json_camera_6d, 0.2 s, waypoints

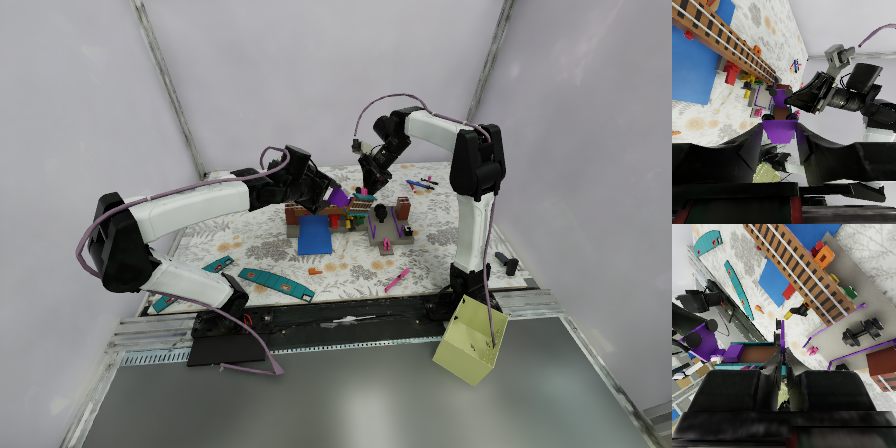R 91 -91 864, -61 65 46, 59 -2 81, 5. L -17 -85 771, 40 -17 90, 46 -82 -35, 53. Camera 707, 0 -73 -69
{"right": {"position": [0.091, -0.091, 0.864], "rotation": [-0.536, -0.760, 0.367, 0.586, -0.022, 0.810], "gripper": 0.005}, "left": {"position": [-0.017, -0.085, 0.771], "rotation": [-0.796, -0.552, 0.250, 0.456, -0.817, -0.352], "gripper": 0.053}}

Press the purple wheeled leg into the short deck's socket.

{"right": {"position": [0.091, -0.091, 0.864], "rotation": [-0.536, -0.760, 0.367, 0.586, -0.022, 0.810], "gripper": 0.000}, "left": {"position": [-0.016, -0.084, 0.772], "rotation": [-0.795, -0.552, 0.251, 0.457, -0.817, -0.351], "gripper": 0.013}}
